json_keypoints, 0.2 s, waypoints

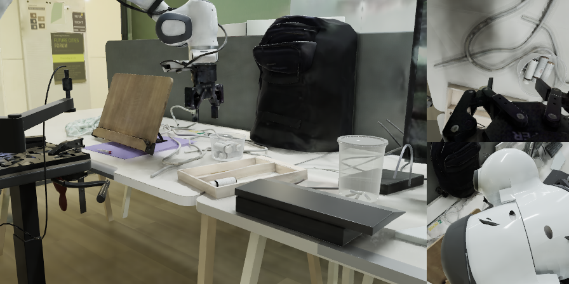R 483 -494 134, 1 -2 -100, 100 3 1, 80. Camera -435 -1421 337, 70 68 -21, 70 -72 0
{"arm": {"points": [481.5, -492.2, 254.0, 432.7, -496.0, 133.6, 532.5, -492.7, 134.4]}}

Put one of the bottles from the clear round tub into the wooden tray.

{"arm": {"points": [515.2, -509.2, 246.0, 464.8, -503.4, 126.3, 564.5, -513.2, 125.8]}}
